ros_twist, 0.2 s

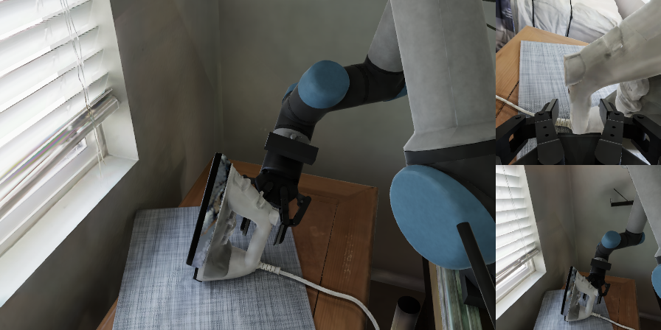R 375 -45 83, 6 85 -52, 96 9 26, 50. Camera 245 485 621, 23 -78 -58, -96 -28 0

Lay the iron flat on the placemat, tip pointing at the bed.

twist: {linear: {x: 0.005, y: 0.013, z: -0.010}, angular: {x: 0.00, y: 0.00, z: 0.00}}
gripper: {position: 0.050}
